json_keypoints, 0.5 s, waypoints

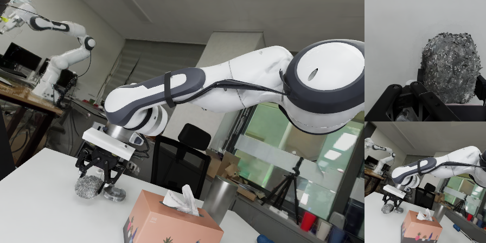R 642 449 49, 3 0 -100, 23 97 1, 61. Camera 41 470 308, 95 -31 8, -31 -84 44
{"arm": {"points": [638.0, 448.5, 168.9, 632.7, 409.6, 48.5, 651.5, 488.2, 49.4]}}

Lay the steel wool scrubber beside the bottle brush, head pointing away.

{"arm": {"points": [612.8, 432.0, 281.7, 601.5, 413.7, 161.9, 625.9, 445.9, 161.5]}}
